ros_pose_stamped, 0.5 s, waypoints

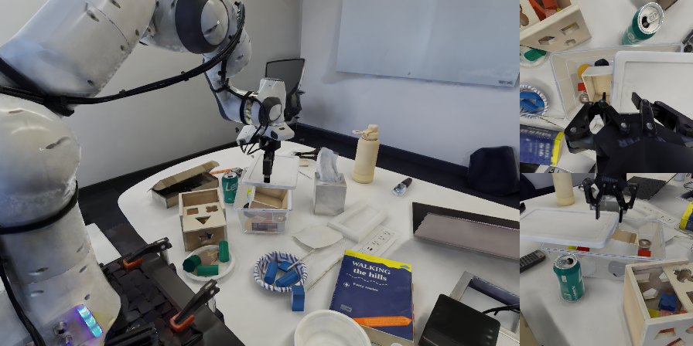R 678 182 158, -1 7 -100, 80 59 3, 61. Camera -19 -477 639, 63 64 -44, 70 -71 -1
pose: {position: {x: 0.6778, y: 0.1823, z: 0.1575}, orientation: {x: -0.449, y: -0.893, z: -0.029, w: 0.019}}
gripper: {position: 0.0608}

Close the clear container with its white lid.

pose: {position: {x: 0.6806, y: 0.1785, z: 0.1265}, orientation: {x: -0.461, y: -0.887, z: -0.018, w: 0.001}}
gripper: {position: 0.0598}
